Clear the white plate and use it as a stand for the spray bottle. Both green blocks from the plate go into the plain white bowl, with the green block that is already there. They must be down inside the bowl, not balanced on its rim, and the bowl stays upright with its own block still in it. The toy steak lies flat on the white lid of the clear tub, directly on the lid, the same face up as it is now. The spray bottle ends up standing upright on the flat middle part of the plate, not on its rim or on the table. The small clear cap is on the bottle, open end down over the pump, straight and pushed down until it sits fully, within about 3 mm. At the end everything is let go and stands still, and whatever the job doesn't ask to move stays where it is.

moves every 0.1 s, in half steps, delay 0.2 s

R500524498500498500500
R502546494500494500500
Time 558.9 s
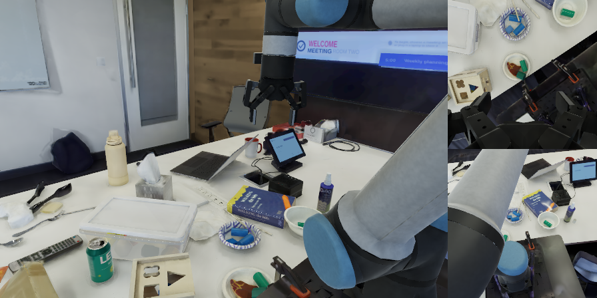C521 R530552422500600500600500506085

R504594488500488500492
R504622486500486500492
R505650482500484500479
R505652482500484500486
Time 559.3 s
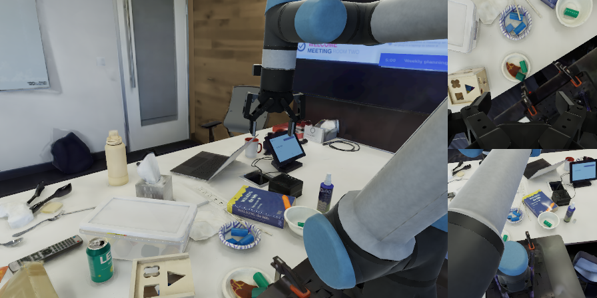C521 R530569421500600500599500513077

R505658480498482500474
R505658482498482498487
R505658480498484498478
R505658480500484500490
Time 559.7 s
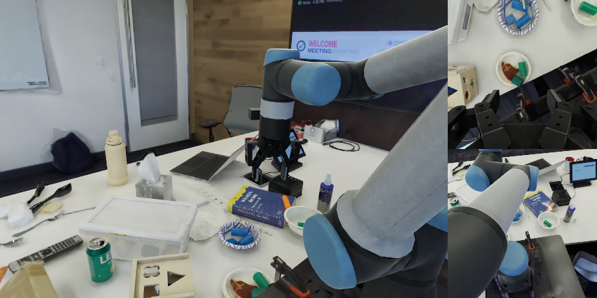C521 R531596418500600500597500523051

R503658480498486500490
R503658482498486500500
R505654484498488498500
R505648484498488500500
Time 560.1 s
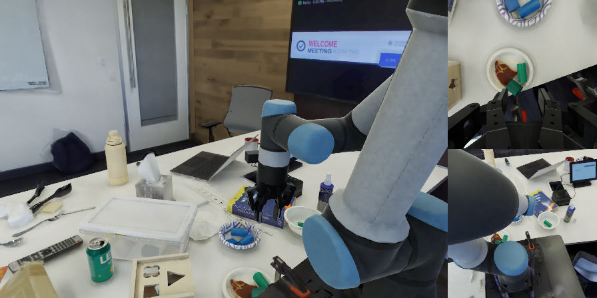C521 R531625416500600501595500532041

R506614486498492500500
R504584488
R502540492
R502520494
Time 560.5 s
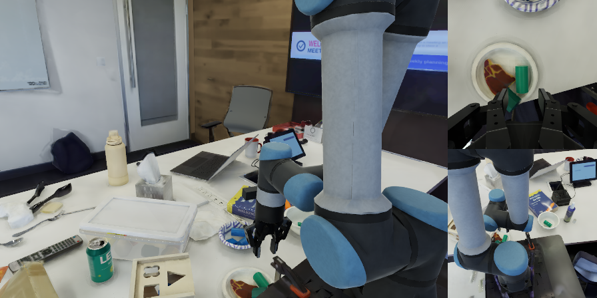C521 R532643415499600500593500536041

R502502494
R502500496
R502500496
R502500496
hold
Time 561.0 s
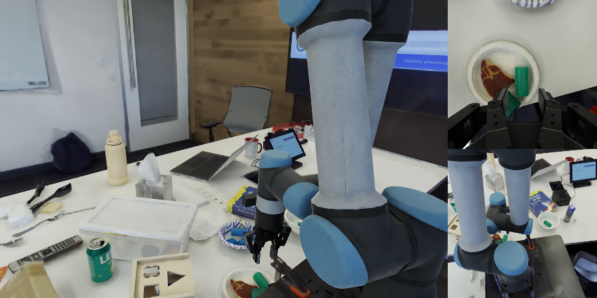C521 R532645414499600500593500536041

hold
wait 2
R500518498500498498500
R498536496
R498566496
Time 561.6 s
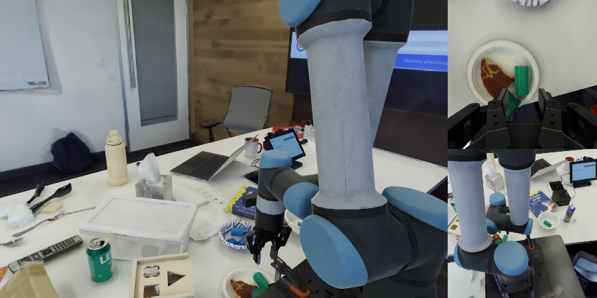C521 R532646414500600500593500536041

R498582498
R500576500
R498556500
R498536502
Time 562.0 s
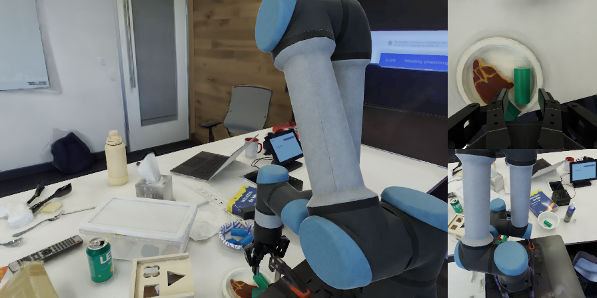C521 R532659413500600500593500537041

R498530502
R500516502
R500508502
hold
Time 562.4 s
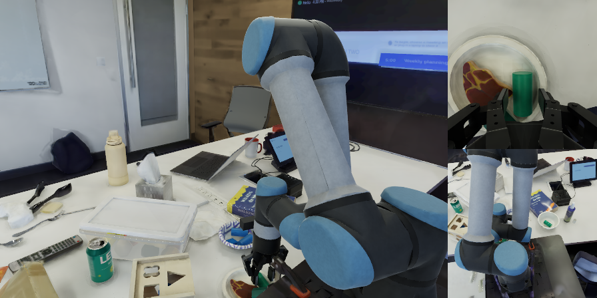C521 R532664413500600500593500537041

hold
R498500502500498500460
R500498502500498500460
R500498500500500500460
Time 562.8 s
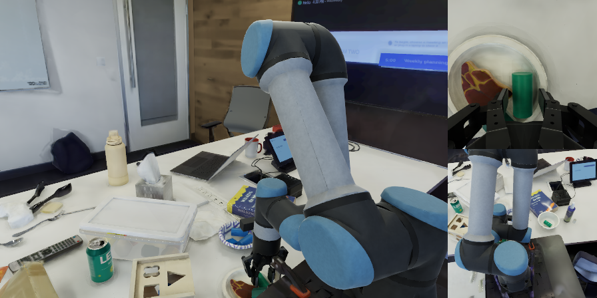C521 R532664413500600500593500537041

R500498500500500500474
R498500500500500500473
R500500500500498500473
hold
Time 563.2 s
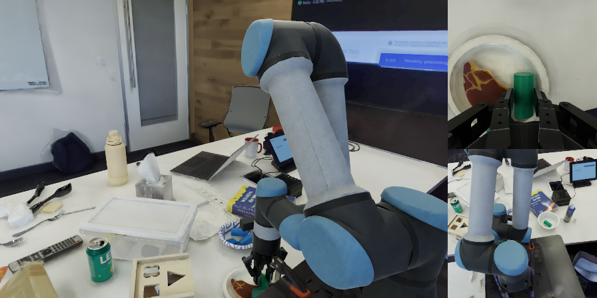C521 R532664413500600500593500537027

hold
hold
hold
R500480500
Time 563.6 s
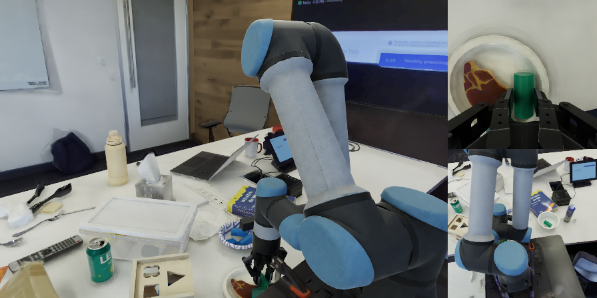C521 R532664413500600500593500538027

R500460500
R515436524500494502490
R529426543500486502490
R549420574502476502490
R557422588502470500490
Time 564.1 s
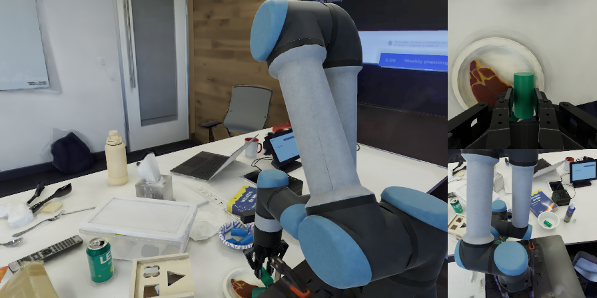C521 R534655417500600499591500541027

R566432604502466502490
R568440608500464502490
R570450610502464502490
R572456612502462500490
